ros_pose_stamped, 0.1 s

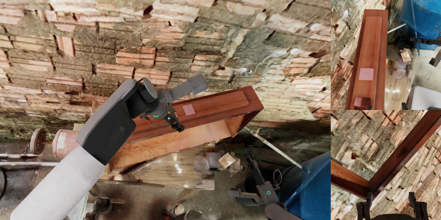R 451 -295 284, 93 33 17, -34 55 76, 70. L 510 26 469, 19 -52 -84, -94 -33 0, 59. Camera 158 180 1179, 47 -14 -87, -6 -99 13
right_pose: {position: {x: 0.4509, y: -0.2952, z: 0.2836}, orientation: {x: 0.172, y: 0.619, z: 0.440, w: 0.628}}
right_gripper: {position: 0.0700}
left_pose: {position: {x: 0.5103, y: 0.0259, z: 0.4689}, orientation: {x: 0.782, y: -0.554, z: 0.235, w: 0.164}}
left_gripper: {position: 0.0586}

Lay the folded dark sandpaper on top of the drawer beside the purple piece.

finished: true
